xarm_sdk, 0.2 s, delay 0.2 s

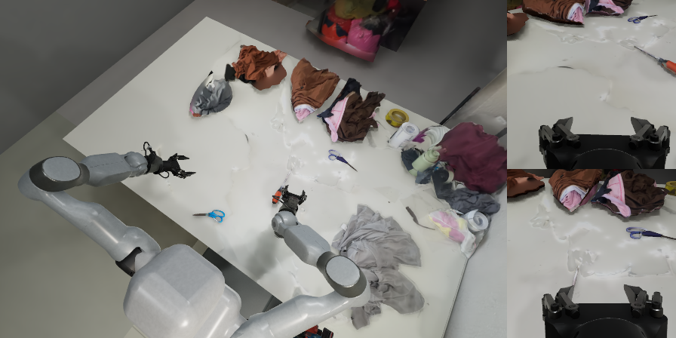R 635 -64 147, 77 20 -61, 25 -97 0, 77. L 418 412 220, 66 -34 -67, -47 -89 0, 88. Camera 120 -162 1367, 36 25 -90, 57 -82 0
right.set_servo_cartesian([635.2, -64.1, 147.3, -179.6, -52.2, 13.9])
right.set_gripper_position(732)
left.set_servo_cartesian([418.0, 412.1, 220.0, -179.7, -47.8, -27.9])
left.set_gripper_position(840)

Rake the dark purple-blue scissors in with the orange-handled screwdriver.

right.set_servo_cartesian([597.6, 8.7, 60.1, -179.6, -57.7, 9.9])
right.set_gripper_position(688)
left.set_servo_cartesian([418.1, 412.3, 220.0, -179.7, -47.9, -27.9])
left.set_gripper_position(850)
